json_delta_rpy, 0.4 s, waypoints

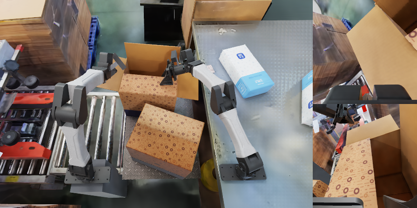R 519 -4 324, -2 94 -35, 93 -12 -36, 74. L 514 349 387, 66 25 -71, -49 -58 -66, 0. Camera -122 46 1212, 48 -1 -88, -2 -100 0

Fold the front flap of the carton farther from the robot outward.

{"right": {"position": {"x": -22.1, "y": -0.9, "z": 0.7}, "rotation": {"roll": -0.3, "pitch": 7.0, "yaw": 0.3}}, "left": {"rotation": {"roll": -0.4, "pitch": 0.5, "yaw": -0.2}}}
